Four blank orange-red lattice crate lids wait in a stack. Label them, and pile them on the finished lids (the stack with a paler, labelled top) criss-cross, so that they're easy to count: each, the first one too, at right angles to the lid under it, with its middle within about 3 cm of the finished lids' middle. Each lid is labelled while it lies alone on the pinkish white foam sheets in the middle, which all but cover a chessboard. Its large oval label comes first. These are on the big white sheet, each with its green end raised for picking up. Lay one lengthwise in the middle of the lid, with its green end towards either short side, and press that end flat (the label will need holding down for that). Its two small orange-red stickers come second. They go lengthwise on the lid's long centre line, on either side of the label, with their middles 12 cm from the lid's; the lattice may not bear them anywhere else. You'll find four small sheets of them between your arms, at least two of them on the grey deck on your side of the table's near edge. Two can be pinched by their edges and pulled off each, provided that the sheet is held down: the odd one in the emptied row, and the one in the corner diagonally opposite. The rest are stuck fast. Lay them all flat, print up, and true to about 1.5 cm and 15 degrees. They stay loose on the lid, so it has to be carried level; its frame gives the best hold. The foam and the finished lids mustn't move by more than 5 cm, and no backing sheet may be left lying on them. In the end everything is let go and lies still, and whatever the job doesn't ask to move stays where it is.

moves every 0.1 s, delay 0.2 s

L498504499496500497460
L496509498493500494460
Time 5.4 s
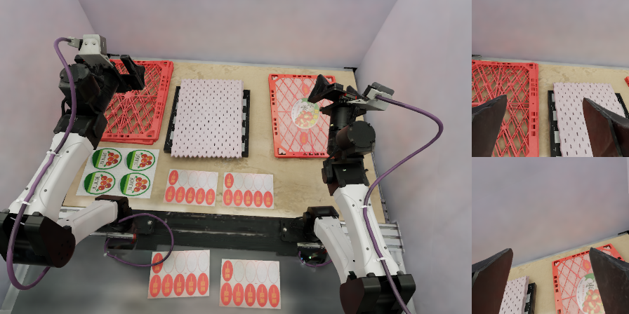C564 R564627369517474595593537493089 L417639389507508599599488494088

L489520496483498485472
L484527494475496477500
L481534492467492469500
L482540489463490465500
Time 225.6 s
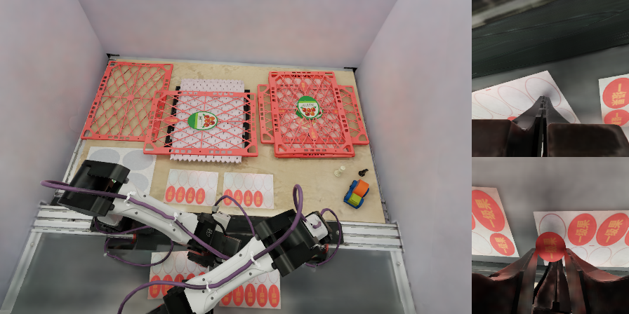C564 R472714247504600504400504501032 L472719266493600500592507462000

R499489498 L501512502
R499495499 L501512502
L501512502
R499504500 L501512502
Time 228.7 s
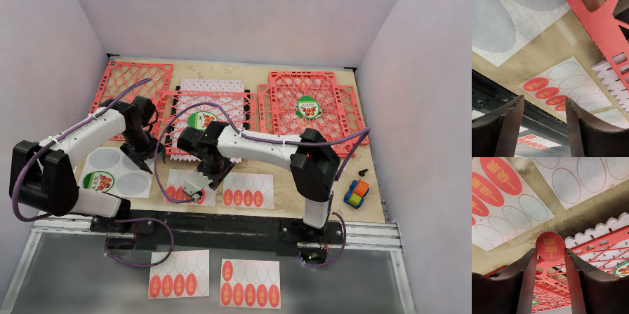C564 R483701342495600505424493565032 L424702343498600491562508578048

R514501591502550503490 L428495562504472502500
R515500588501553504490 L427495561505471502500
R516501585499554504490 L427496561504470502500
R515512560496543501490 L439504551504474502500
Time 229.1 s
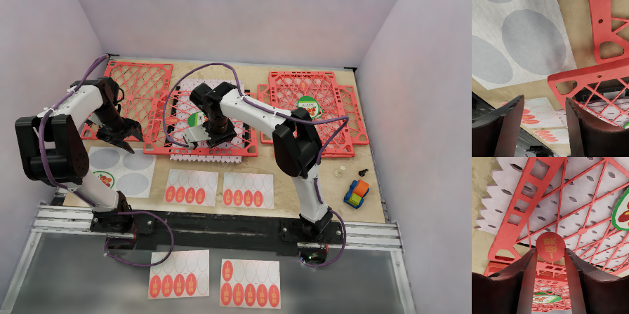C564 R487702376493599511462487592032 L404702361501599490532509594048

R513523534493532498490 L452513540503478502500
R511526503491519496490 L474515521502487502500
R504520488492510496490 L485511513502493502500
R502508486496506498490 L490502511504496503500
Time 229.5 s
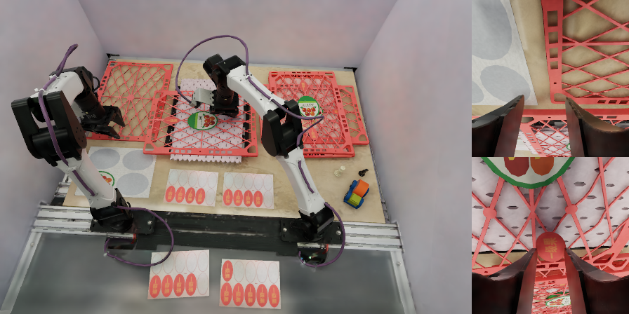C564 R493709397496599511499489599032 L389708374503599490509509599048

R499500490498504500490 L491498508504498503500
R499500491498503500490 L493498505502498502500
R496494494 L493498503
R496494494 L494498502
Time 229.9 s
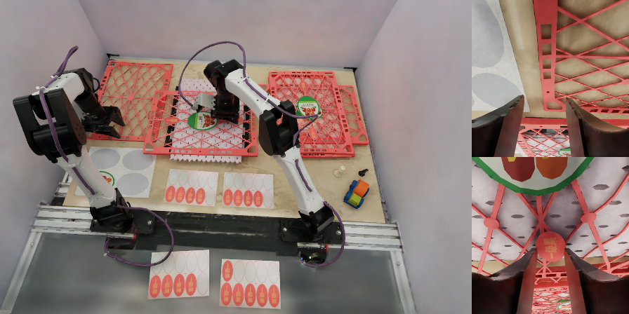C564 R494711395498600508501492600032 L388709375503600493507507599048

R496494494 L494497502
R497494495 L494497502
R497494495 L494497502
R497495496 L495498502
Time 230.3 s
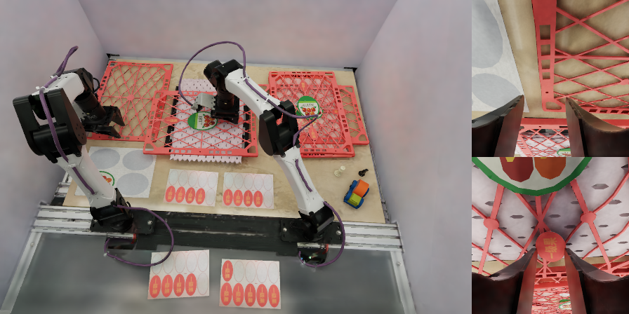C564 R494711395498600508503492600032 L388709375503600493506507600048

R498495497 L497498503
R500495498 L498498502
R501495500
R503496502
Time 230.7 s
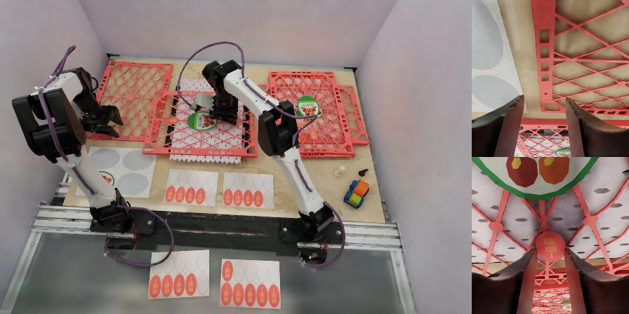C564 R492711393497600507503493600032 L387708376502600493506506600048

R503497502
R502499502
R502500502
R502500502
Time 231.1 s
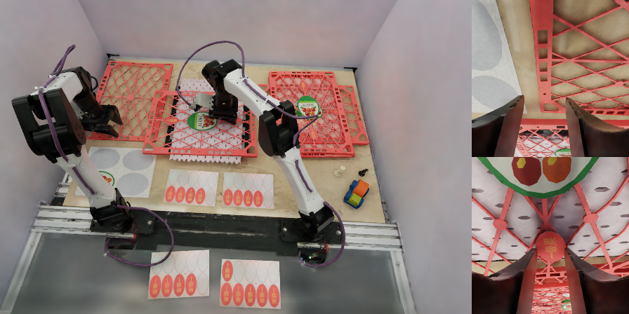C564 R492710393496600508503492600032 L387708376501600494506506600048

R502501502
R502501502
R501501502
R501501502
hold
R501504498
R500507496500501499490
R501507495500501499514
R499502500501502500509
R498500502502501500506
R498501501
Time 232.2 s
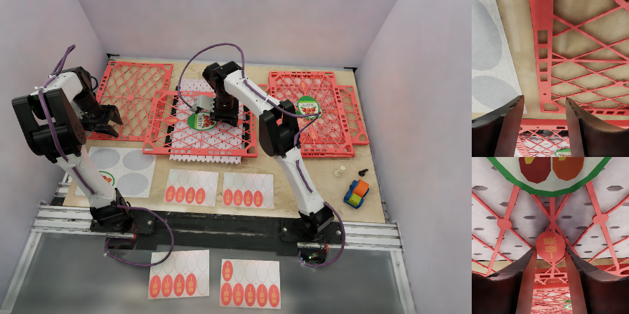C564 R493711392498600506503494600041 L387708376501600494506506600048

R498493501502501501500
R498485501503501501500
R489471489503501502500
R480458476503501502500
R464455455502500502508
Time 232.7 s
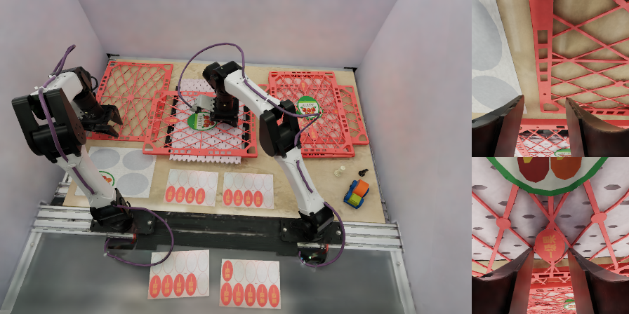C564 R493710392497600507503493600040 L387708376501600494506506600048

R453460437500500501508
R449470426498500501506
R451478424498502501500
R463493440497504499500
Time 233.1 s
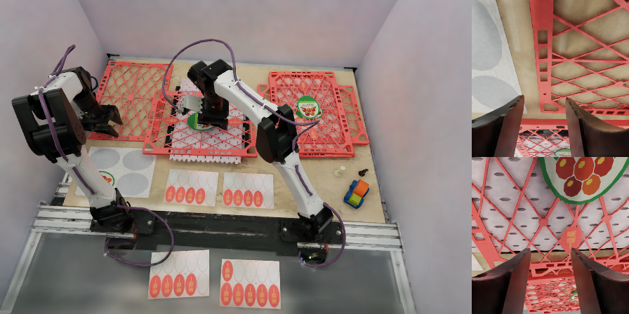C564 R478699377495599509500491600047 L387708376501600494506506600048

R474504457496505497500
R488510478497506497500
R496518492497506497500
R502525497496505495500
